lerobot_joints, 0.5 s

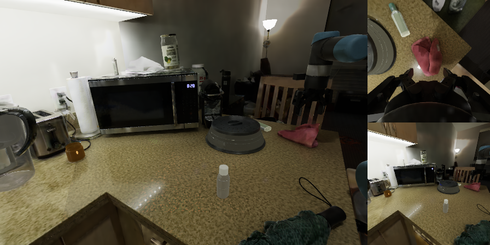R joints -238 -103 121 -108 -90 -6, 315 -249 129, 0 0 -100, -79 -61 0, 85. Camera 328 627 390, 54 -76 -36, -82 -57 -5
{"j1.pos": -237.9, "j2.pos": -102.7, "j3.pos": 120.6, "j4.pos": -107.8, "j5.pos": -89.9, "j6.pos": -5.8, "grip.pos": 100}

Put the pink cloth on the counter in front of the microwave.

{"j1.pos": -239.3, "j2.pos": -98.6, "j3.pos": 126.5, "j4.pos": -118.1, "j5.pos": -89.9, "j6.pos": -9.7, "grip.pos": 100}
